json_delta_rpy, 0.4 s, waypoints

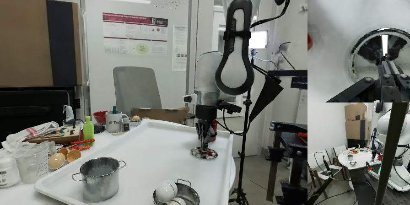R 412 -151 27, -1 0 -100, -57 82 1, 2. Camera 330 511 309, 39 -90 -17, -92 -40 0

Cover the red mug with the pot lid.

{"arm": {"position": {"x": 1.1, "y": -10.8, "z": 90.7}, "rotation": {"roll": 0.1, "pitch": 0.0, "yaw": 0.0}, "grip": 0.00}}
